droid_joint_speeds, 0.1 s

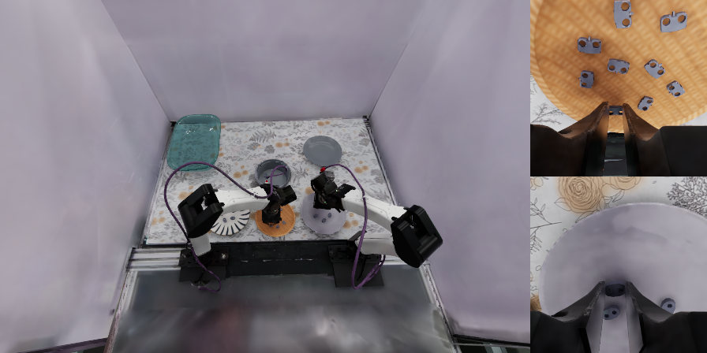R joints 34 71 34 -29 14 39, 212 -187 35, 46 1 -89, -13 -99 -8, 20. L joints -64 101 64 -48 -9 -59, 136 27 30, 17 -1 -99, -5 -100 0, 15. Camera -179 38 941, 51 1 -86, -2 -100 -2

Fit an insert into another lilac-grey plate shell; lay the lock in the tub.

[-0.34, 0.18, 0.34, -0.29, -0.58, 0.11, 1.00, -0.15, -0.40, -0.19, 0.28, -0.28, 0.44, 1.00]
